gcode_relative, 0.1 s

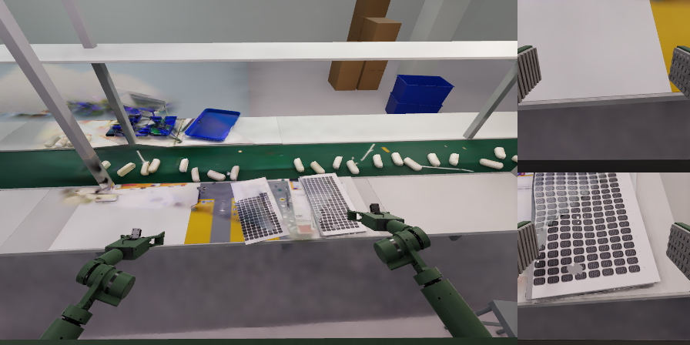R 676 -420 180, 75 -1 -66, -2 -100 0, 85. L 612 420 123, 74 1 -67, -1 -100 -2, 85. Base. Camera 110 -1 914, 74 -1 -67, -1 -100 1

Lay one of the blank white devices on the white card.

M100 (base) 4.6 -0.7 0.0
